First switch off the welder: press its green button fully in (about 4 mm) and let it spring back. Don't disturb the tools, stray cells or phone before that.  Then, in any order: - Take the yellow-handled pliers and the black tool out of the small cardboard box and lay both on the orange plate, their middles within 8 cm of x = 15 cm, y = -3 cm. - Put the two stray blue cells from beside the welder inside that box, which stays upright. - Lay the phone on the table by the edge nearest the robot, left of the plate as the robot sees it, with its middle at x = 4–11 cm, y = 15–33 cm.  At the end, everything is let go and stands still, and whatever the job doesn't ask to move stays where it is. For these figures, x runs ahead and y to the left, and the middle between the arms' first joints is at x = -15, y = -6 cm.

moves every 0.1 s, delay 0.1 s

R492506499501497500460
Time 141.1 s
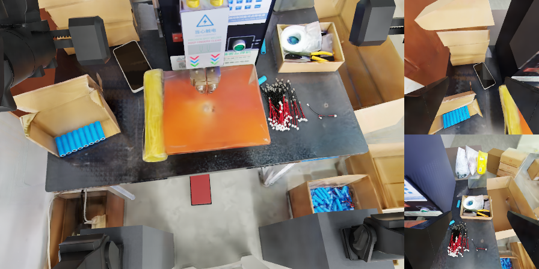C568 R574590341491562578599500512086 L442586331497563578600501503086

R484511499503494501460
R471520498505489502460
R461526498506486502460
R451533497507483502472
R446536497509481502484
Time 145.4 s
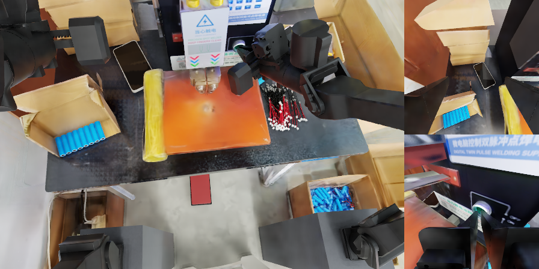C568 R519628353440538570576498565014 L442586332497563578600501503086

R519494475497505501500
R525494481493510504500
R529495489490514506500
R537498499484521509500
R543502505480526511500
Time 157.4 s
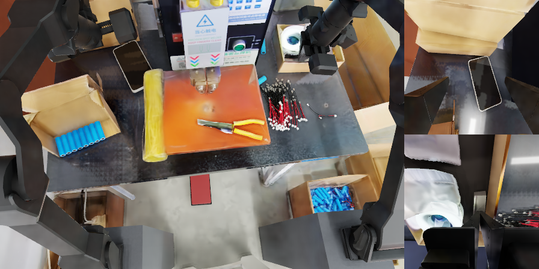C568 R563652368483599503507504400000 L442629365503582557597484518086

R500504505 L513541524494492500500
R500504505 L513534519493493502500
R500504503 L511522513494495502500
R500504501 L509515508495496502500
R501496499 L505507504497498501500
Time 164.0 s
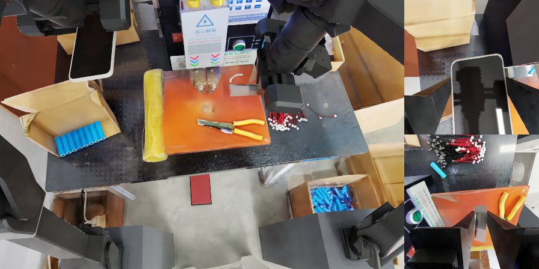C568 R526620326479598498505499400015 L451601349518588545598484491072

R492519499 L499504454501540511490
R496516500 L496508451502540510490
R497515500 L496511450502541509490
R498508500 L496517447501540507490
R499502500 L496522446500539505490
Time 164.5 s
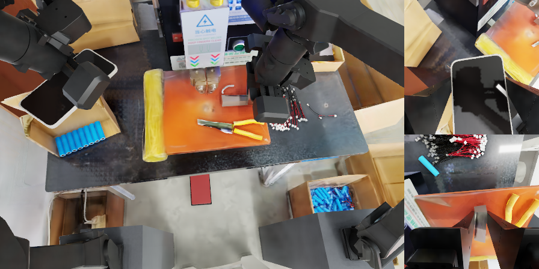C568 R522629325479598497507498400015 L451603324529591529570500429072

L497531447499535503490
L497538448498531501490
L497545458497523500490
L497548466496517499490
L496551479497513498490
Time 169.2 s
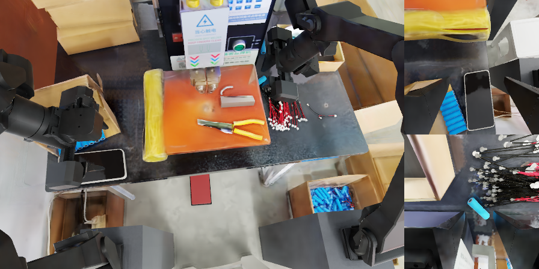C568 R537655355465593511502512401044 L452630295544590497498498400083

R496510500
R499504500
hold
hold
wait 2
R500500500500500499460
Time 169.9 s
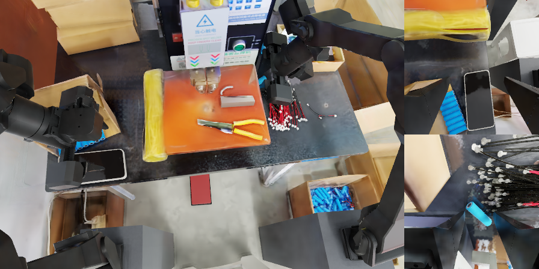C568 R536658355465593511502512401044 L452630295544590497498498400083

R500500500500500499460
R500500500500500500471
R500500500500500500488
R500500499500500500489
R500500499500500500489
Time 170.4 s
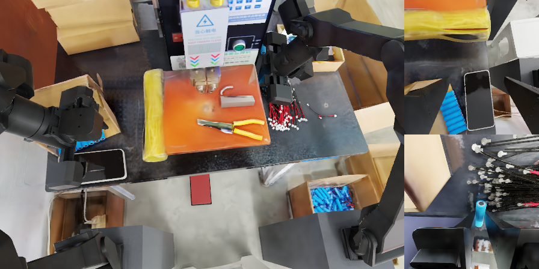C568 R536658355465593511502512401011 L452630295544590497498498400083

R500500500
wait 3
R504491499
R507482498
R513470498
R516463498
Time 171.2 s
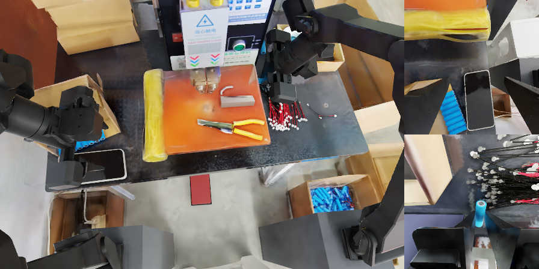C568 R538654354466593511502512401011 L452630295544590497498498400083

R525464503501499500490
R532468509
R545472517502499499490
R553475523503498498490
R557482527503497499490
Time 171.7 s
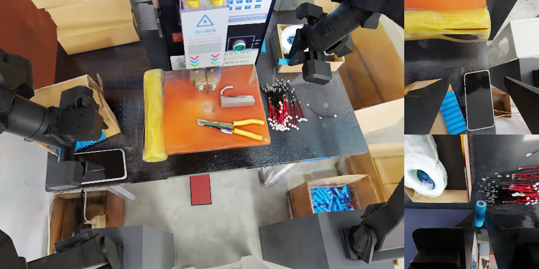C568 R554638359466593512503514401006 L452630295544590497498498400083

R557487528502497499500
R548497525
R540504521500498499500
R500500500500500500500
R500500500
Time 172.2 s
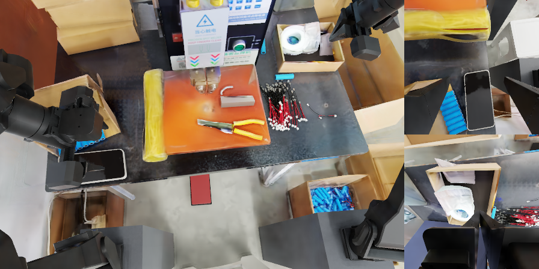C568 R577635370467593513506516401000 L452630295544590497498498400083

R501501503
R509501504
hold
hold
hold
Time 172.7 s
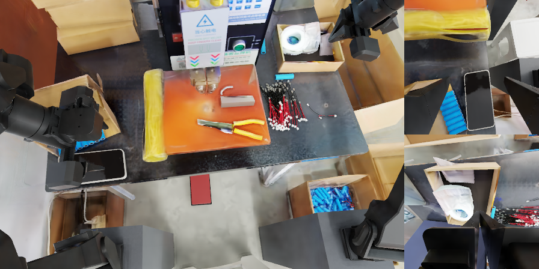C568 R577635370466593512506515401000 L452630295544590497498498400083

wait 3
R498500498501495498540
R495500496503491496540
R492501492507483492540
R490501489509479490533
R487501486511473487515
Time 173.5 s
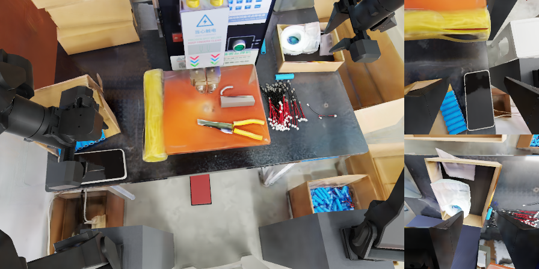C568 R574635368470595513523521405051 L452630295544590497498498400083

R485502484512470486507
R483502484513468485500
R483502484514467485500
R484502485514467485500
R483504485513468485500
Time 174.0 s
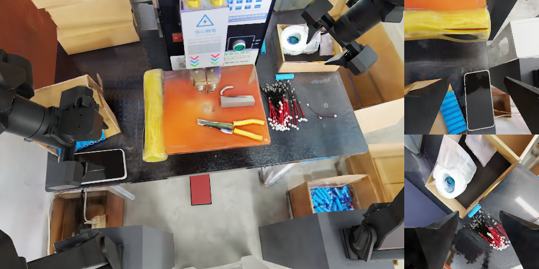C568 R566636358483596523573528437062 L452630295544590497498498400083

R484506486513469485500
R484507487513469485500
R485508490511473487500
R487509493510477489500
R490512497508483492500
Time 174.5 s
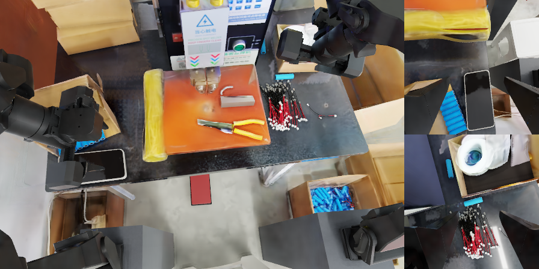C568 R558640350489593536598516489062 L452630295544590497498498400083

R491514500506486494500
R494514502504491496500
R495514503502494497500
R498509503501497499500
R500504501
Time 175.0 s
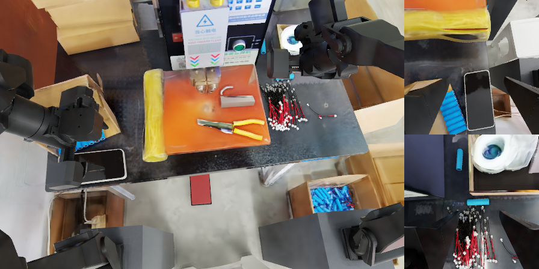C568 R555647350489590541599508508062 L452630295544590497498498400083

hold
hold
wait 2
R499508503
R498518506500499500500
R499524509
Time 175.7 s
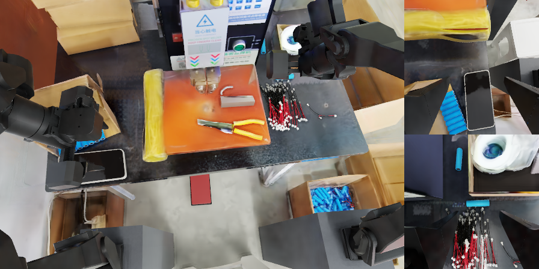C568 R555649351489590542599508509062 L452630295544590497498498400083

R498526510499498499500
R498522509
R498517508
R499508505
R500503501
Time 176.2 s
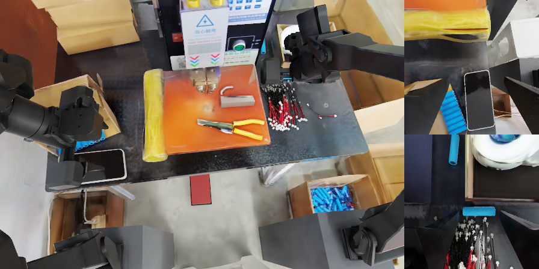C568 R554659354489591541599508511062 L452630295544590497498498400083

hold
hold
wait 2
R500499501501500501473
R500500500500500500473
R500500500500500500487
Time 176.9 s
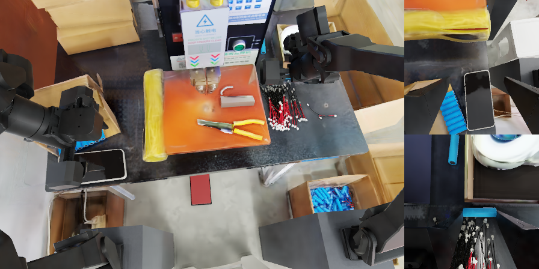C568 R554660355488590541599508511048 L452630295544590497498498400083

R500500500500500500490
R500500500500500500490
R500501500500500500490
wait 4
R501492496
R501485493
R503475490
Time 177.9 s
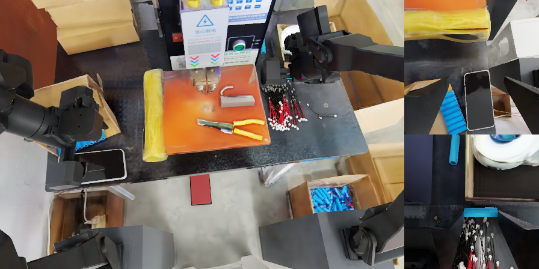C568 R554658354488591541599508511046 L452630295544590497498498400083

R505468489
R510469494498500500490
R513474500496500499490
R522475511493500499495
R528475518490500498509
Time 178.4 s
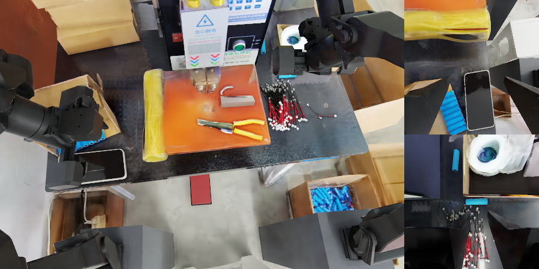C568 R559645352489592537599508510032 L452630295544590497498498400083

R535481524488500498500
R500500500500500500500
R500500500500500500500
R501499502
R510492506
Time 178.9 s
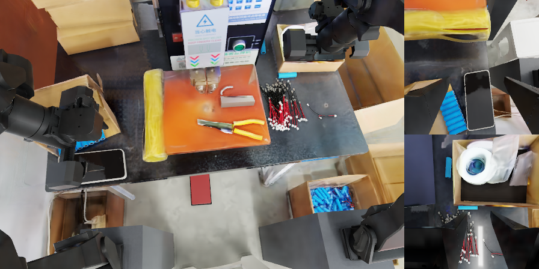C568 R564641356490595530599508510035 L452630295544590497498498400083

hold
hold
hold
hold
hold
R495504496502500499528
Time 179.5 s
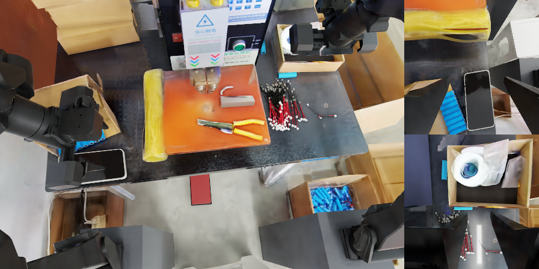C568 R567639358491595528599507510035 L452630295544590497498498400083

R491507493504500499528
R483513488506499497515
R478516486508499497500
R480520489507499497500
R484519494506499498500
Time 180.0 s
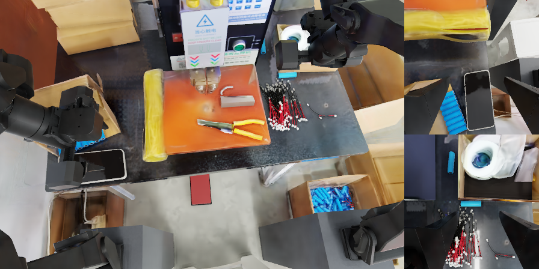C568 R560645353493593536599503511062 L452630295544590497498498400083

R491515499504499499500
R495513501
R498507502
R500503501
hold
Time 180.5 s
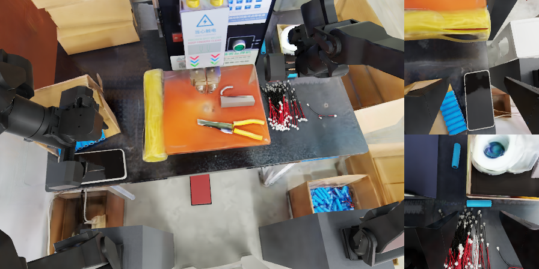C568 R556651352494591541599501513062 L452630295544590497498498400083

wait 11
R500508504
R500516508
R499521509
R500521509
R499518507
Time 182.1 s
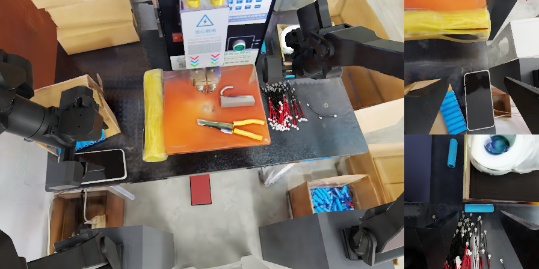C568 R556657355494591541599501512062 L452630295544590497498498400083

R500515505
R500508503
R500504500
R500500500500500500500
R500500500500500500500
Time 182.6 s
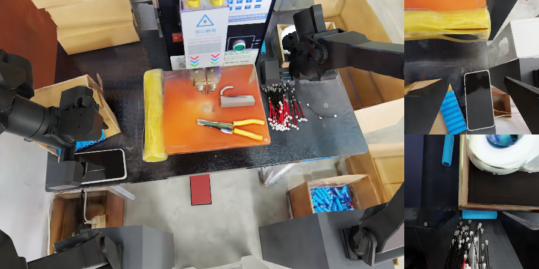C568 R556661357495591541599500512062 L452630295544590497498498400083

hold
hold
R499502499500500500473
R500502499500500500473
R500501499499500500486
R500501500499500500490
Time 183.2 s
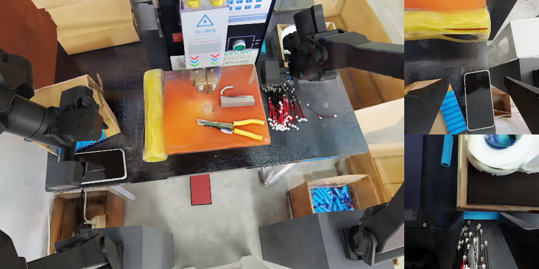C568 R557661357495591542599500512046 L452630295544590497498498400083

R499501500500500500491
R499501499500500500491
hold
hold
hold
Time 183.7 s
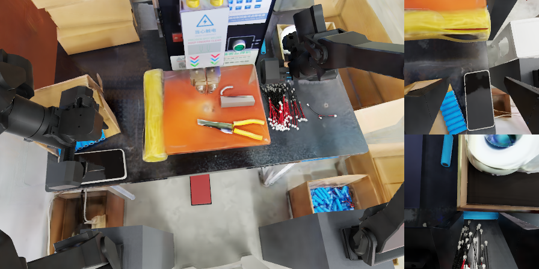C568 R557661357495591542599500512046 L452630295544590497498498400083

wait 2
R500496498
R500491495
R500489494
R501486496
R501491498
R501496500
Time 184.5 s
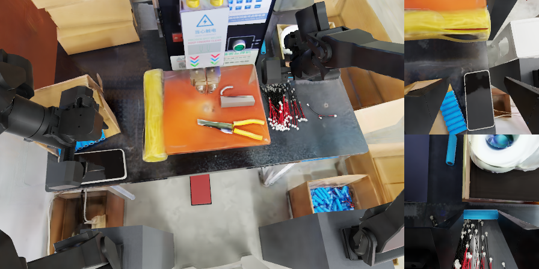C568 R556658354494591540599501512046 L452630295544590497498498400083

hold
R501498501
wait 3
R501491497
R500482493
R503473490
R505468489499500500490
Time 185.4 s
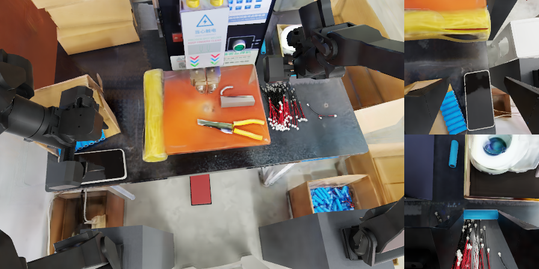C568 R557654353494591541599501512046 L452630295544590497498498400083

R511470497497500499490
R516476503494500499490
R527481517491501499490
R535483525488502498490
R536490529488502498490
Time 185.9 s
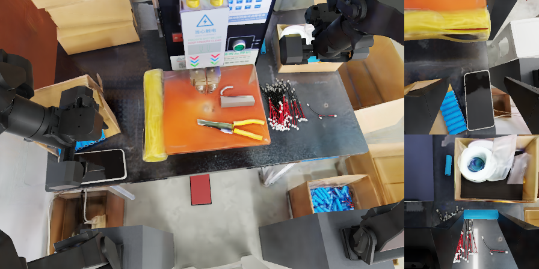C568 R565640356496595532599501510046 L452630295544590497498498400083

R534498528488502498490
R525508523491502499490
R518513517494501499490
R510525510497500499490
R504532506
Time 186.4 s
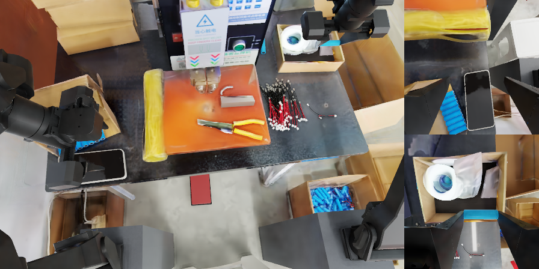C568 R579642367499599517600499507046 L452630295544590497498498400083

R502530502
R500524501
R500518501
R500516501
R500509500
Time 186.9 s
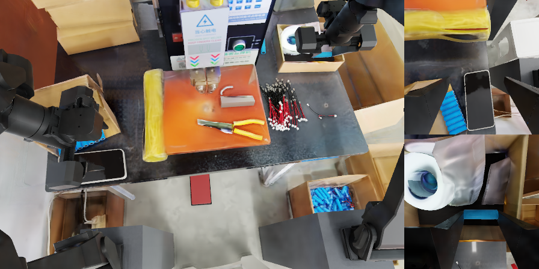C568 R579654367500599517600499507046 L452630295544590497498498400083

R500503500
hold
hold
R500500500499500500514
R500500500499500500512
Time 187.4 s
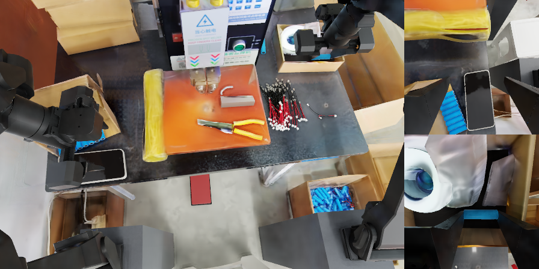C568 R579656367500599516600499507047 L452630295544590497498498400083

R500490500500500500508
R500482499
R500470499500501501500
R499462499
R495466499499506502500
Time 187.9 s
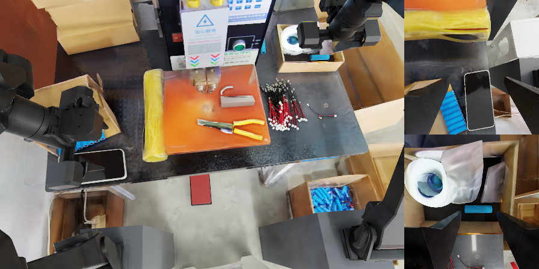C568 R579648367499599516600499507055 L452630295544590497498498400083

R492473499499510503500
R485482499498519505500
R480486500498524507500
R472491501498533509500
R469494501498538511500
